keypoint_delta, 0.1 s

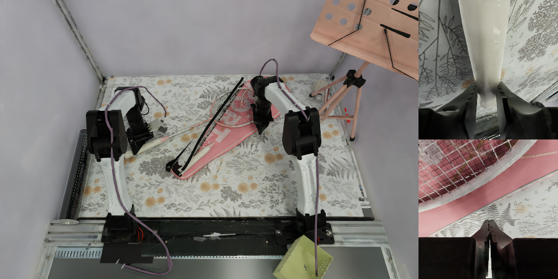R 192 930 590, 0 100 1, 100 0 0, 0. L -329 930 503, 8 92 -38, 41 -37 -83, 24. Camera 955, -2 86 51, 100 3 0

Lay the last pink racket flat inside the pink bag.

R487501504497500509497500509 L491496505489507515509490476
